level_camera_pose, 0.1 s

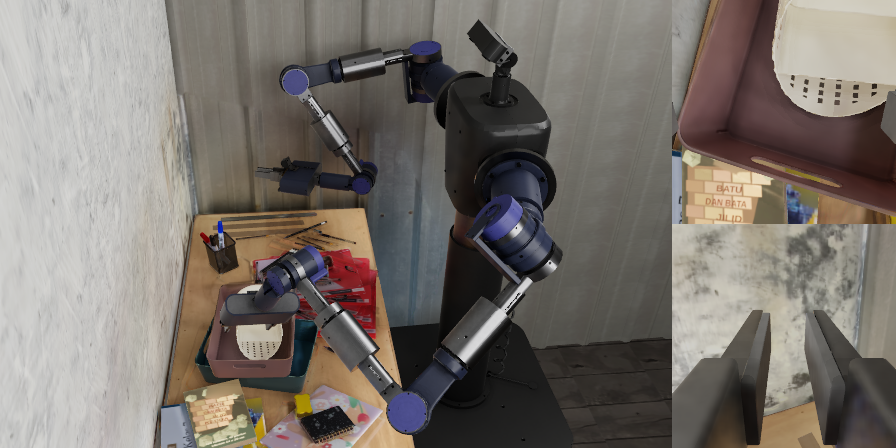R -225 1060 1821, -97 0 24, 24 8 97, 15. L -205 1122 1219, -30 83 48, 94 19 28, 90. Camera 1333, 0 56 83, 100 0 0
R444765705403500524524508597015 L449780555470583548594519528090

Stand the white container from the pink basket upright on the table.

R444765705403500524524508597013 L447779558470578555595523519090
